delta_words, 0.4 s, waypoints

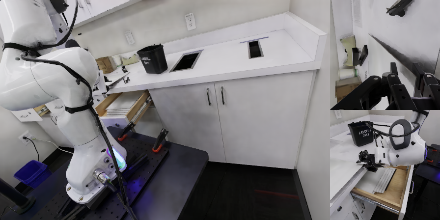R -512 325 1077, 31 41 86, -12 91 -39, 28. Camera 356, -16 51 84, 96 29 0

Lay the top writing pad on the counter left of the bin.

R left 8 down 3 near 28 tipnear 6 tipleft 3 open 1
